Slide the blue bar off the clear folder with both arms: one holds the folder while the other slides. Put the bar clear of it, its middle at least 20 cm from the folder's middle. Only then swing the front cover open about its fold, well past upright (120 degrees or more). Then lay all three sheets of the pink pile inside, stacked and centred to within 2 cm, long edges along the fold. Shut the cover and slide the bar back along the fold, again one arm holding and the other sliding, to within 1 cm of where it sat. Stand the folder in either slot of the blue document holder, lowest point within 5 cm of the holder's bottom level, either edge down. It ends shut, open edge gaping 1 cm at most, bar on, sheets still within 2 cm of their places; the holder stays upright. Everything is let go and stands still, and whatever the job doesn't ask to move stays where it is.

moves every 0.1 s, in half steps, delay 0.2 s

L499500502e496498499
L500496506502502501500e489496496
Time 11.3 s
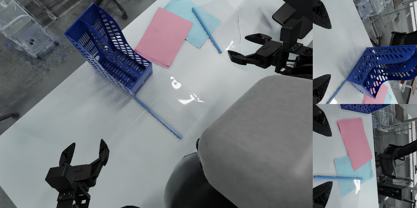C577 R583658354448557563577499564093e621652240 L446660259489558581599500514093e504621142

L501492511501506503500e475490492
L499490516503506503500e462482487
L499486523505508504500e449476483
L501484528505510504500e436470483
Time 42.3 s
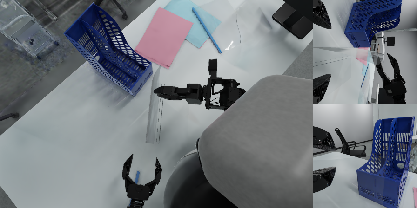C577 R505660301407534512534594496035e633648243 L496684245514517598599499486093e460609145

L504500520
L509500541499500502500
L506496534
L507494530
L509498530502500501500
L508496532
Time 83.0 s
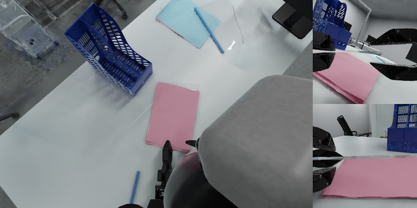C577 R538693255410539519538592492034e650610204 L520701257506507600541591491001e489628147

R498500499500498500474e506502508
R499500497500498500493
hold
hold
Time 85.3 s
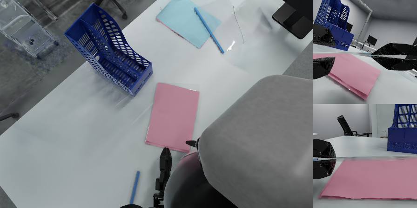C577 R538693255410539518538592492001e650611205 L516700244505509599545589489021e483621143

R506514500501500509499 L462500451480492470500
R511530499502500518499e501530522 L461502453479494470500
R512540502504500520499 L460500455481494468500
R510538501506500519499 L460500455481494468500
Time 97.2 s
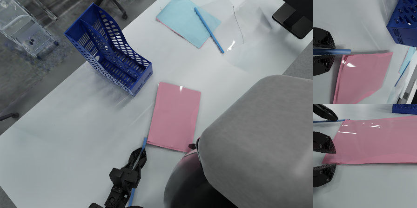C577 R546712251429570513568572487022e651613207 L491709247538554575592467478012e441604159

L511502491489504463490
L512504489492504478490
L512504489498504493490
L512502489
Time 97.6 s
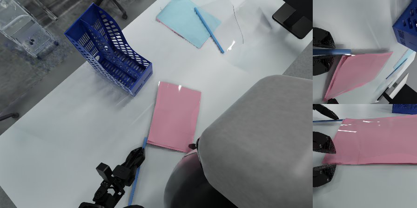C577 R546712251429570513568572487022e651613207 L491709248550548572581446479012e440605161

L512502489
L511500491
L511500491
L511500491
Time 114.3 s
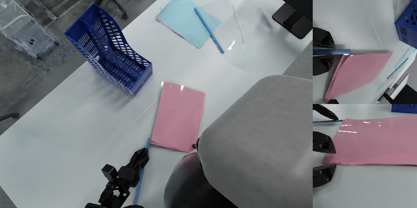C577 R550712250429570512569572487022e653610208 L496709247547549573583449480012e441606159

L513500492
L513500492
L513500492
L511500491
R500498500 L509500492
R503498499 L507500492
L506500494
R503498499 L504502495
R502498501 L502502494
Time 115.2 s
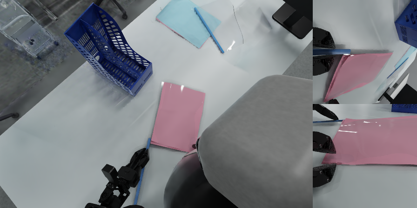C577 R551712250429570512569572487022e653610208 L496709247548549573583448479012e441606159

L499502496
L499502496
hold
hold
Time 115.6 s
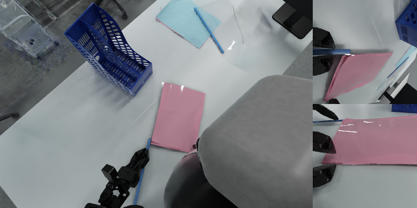C577 R551712250429570512569572487022e653610208 L496709246549549573583448479012e441606159

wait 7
L504498499
L509496499
L509496499
L511494499
L515494499
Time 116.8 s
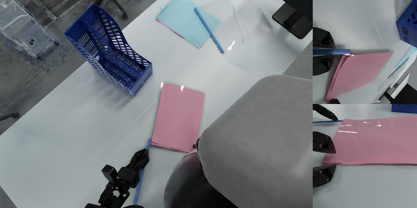C577 R551712250429570512569572487022e654610208 L496709246548549573583448480012e441605159

L513494498
L514494496499502491490
L512496496497502484490
L512498496496504482490
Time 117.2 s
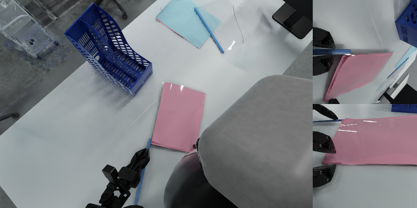C577 R551712250429570512569572487023e654610208 L497708246548548573582447481012e441605160

L513500494494504481490
L513498494496504482490
L513498494496504482490
L513500494496502488490
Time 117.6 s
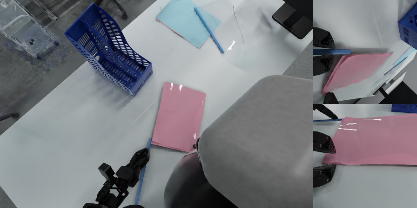C577 R551712250429570512569572487023e654610208 L497707247555543571575436481012e441606160

L513502494
L513500494
L513500494
L513500494
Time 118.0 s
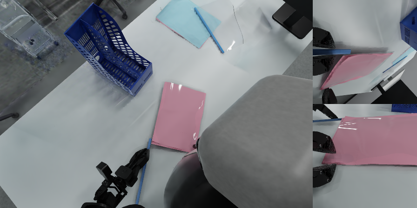C577 R551712250430570512569572487023e654609208 L497707246557542571572433482012e441607160

L513500494
L513500494
L513500494
R500498500 L511500493
R503498499 L510500495
R503498499 L508500494
R503500499 L505500497
R502500501 L503500497
R504500501 L501500498
R504500499
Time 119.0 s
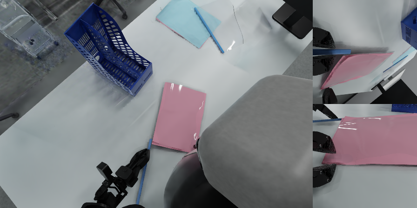C577 R552712250429570512569572487023e654609208 L497707246557542571571432482012e441607160

R505500497 L498502499
R504500499
hold
hold
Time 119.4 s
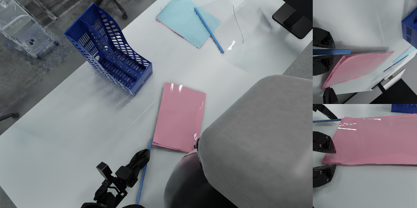C577 R553711250429569512568572487023e654608208 L497707245558542570571432482012e441606161

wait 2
R503502499
R503502499 L497500503
R504502499 L495500503
R504502499 L495500503
R504502499 L495500503
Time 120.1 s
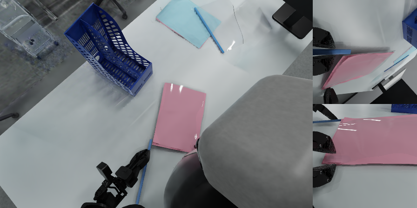C577 R553711250429569512568572487023e655608208 L497707245558542570571432482012e441606161

R504502499 L495500503
R503502499 L497498503
L497498501
hold
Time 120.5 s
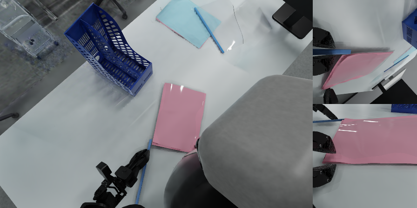C577 R553711250429569512568572487023e655608208 L497707246558542570571432482012e441606161

hold
hold
hold
L502502501505500516490
L502506501508500532490
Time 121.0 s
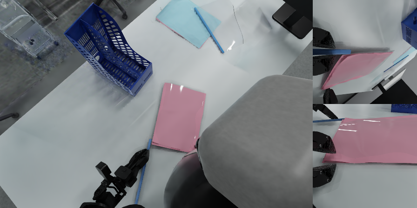C577 R553711250429569512568572487023e655608208 L497707246558542570571432482012e441606161

L505504497509500535490
L506504496508500532490
L505506497507500534490
L507504498509500535490
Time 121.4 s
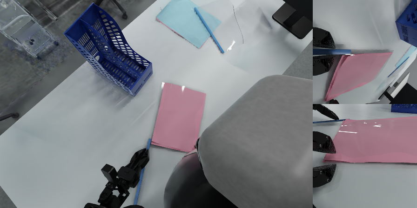C577 R553711250429569512568572488023e655608208 L496709246544552573587456478012e442605159

L507504498510500533490
L506508496508500532490
L503508497507500534490
L503506497506500532490
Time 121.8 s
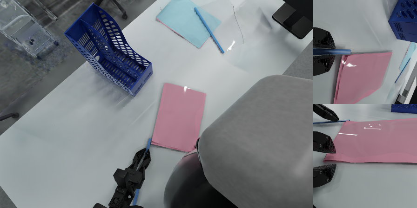C577 R553711250429569512568572487023e655608208 L496710246532555577595478476012e444606157

L501502498504500520490
L498500499501500511490
L494500500499500510490
L491498501499502510490
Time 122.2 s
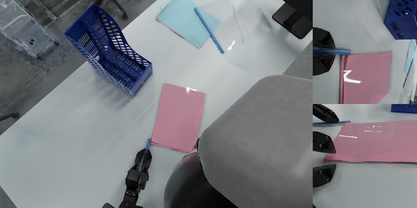C577 R553711250429569512568572487023e655608208 L495711246523558579597494476012e446607155

L496498501500502506490
hold
hold
hold
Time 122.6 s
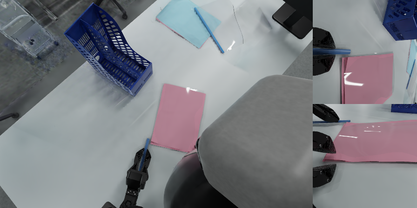C577 R553711250429569512568572487023e655608208 L494711247521559578597499475012e445606156

L501504498
L501504498
L500506500
L500506500
L500506500
L500506500
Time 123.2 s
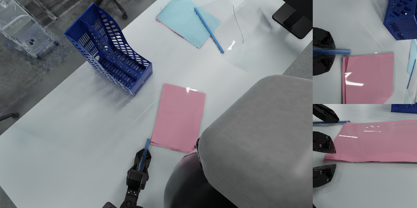C577 R553711250429569512568572487023e655608208 L494711246521559578597499475012e445606155

L499506502
L497508501
L498508499
L500500500
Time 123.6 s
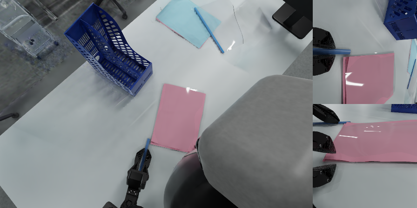C577 R553711250429569512568572487023e655608208 L495712247521558579597499475012e446607155

hold
hold
hold
hold
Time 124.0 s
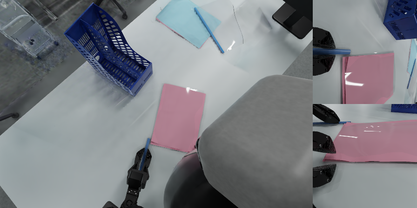C577 R553711250429569512568572487023e655608208 L495712247521559578597499475012e446607155

R497500501 L500502500502500501490
R496500501 L502502501503500505490
R493500502 L502502501502500507490
R493500502 L504502499
R491500501 L507502498
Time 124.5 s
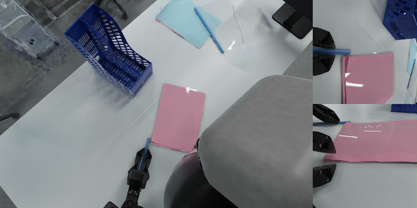C577 R552711250429570512568572487023e654608208 L495712247519558579597502475012e447608154

R491500501 L509502499
R491500503 L509502497
R492500504 L509502497
R496500501 L511502498
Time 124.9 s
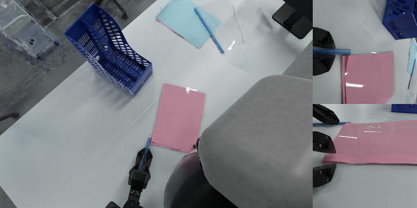C577 R551712250429570512568572487023e654609208 L496712247519558579597502475012e448608154

R496498501 L511502498
R496498501 L511502498
R496498501 L510502495
R497498501 L508502494
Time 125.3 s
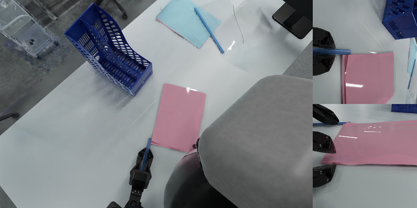C577 R551712250430570512569571487023e653610208 L496712247518558579597503476012e448609154

R496498501 L508502496
R497498501 L508502496
L508502496
L508502496
L508502496
L506502496499506497490
L506502496497512495490
L506498496498512493490
L506496496498506493490
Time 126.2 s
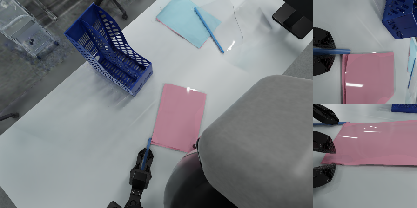C577 R551712250430570512569572487023e653610208 L496712247521558579596501473012e447608154

L506492496499502491490
L507490498499502491490
L507492498494502479490
L508492501493502466490
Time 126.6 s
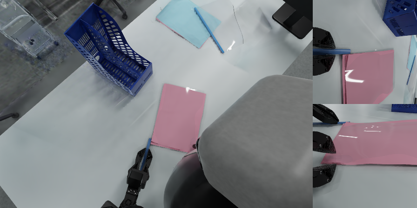C577 R551712250430570512569572487023e653610208 L496711247525559577596497472012e445607156

L506492500492502461490
L507492498491502463490
L509492499491504463490
L509492499491504463490
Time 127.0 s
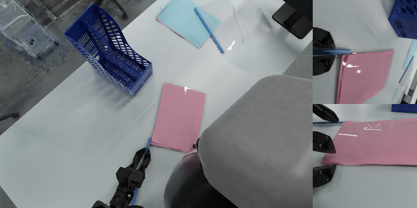C577 R551712250430570512569572487023e653610208 L496710247538556574592471474012e442605159

L504492501491502463490
L504492501491502463490
L503496499496502480490
hold
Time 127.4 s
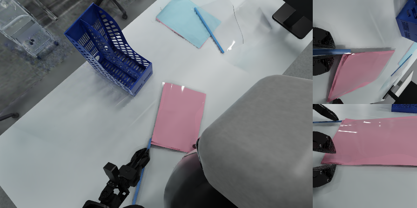C577 R551712250430570512569572487023e653610208 L497709247554548570580445476012e440606160

hold
hold
hold
hold
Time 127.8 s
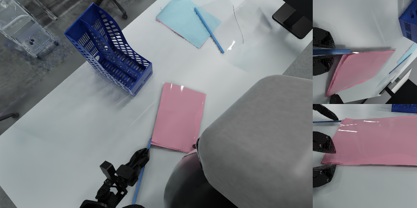C577 R551712250430570512569572487023e653610208 L497709247555547569579443476012e440606161

hold
hold
hold
hold
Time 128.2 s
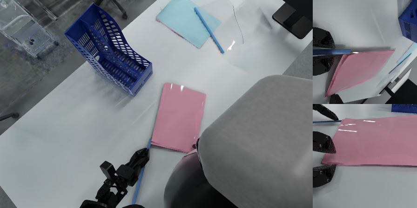C577 R551712250429570512569572487023e653610208 L497709247555547569579443476012e440606161

hold
hold
hold
hold
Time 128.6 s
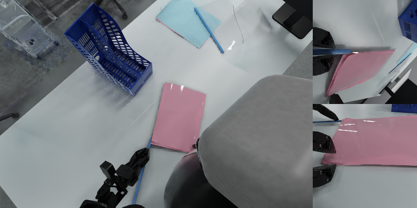C577 R551712250429570512569572487023e653610208 L497709247555547569579443476012e440606161

hold
hold
hold
hold
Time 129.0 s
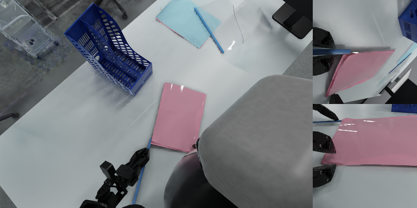C577 R551712250429570512569572487023e653610208 L497709247555547569579443476012e440606161

hold
hold
hold
hold
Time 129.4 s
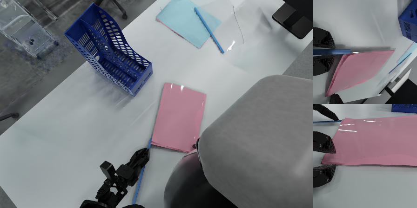C577 R551712250429570512569572487023e653610208 L497709247555547569579443476012e440606161

hold
hold
hold
hold
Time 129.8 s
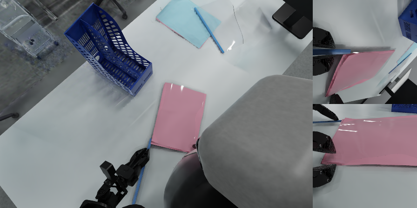C577 R551712250429570512569572487023e653610208 L497709247555547569579443476012e440606161

hold
hold
hold
hold
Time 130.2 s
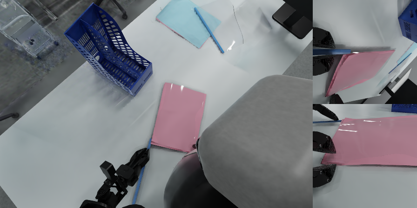C577 R551712250429570512569572487023e653610208 L497709247555547569579443476012e440606161

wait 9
R500498500 L500500500
R503498499 L497500501
R505498497
R507498498 L496500501
R506498500 L496502501503500516490
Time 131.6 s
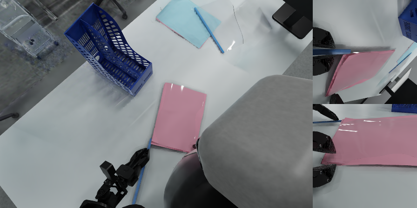C577 R551712250429570512568572487023e654609208 L497709246555546569578443475012e440606161

R506500500 L495502503509498530490
R508500503 L499496502511498535490
R508500501 L500496500511498535490
R508500501 L499496502512498534490
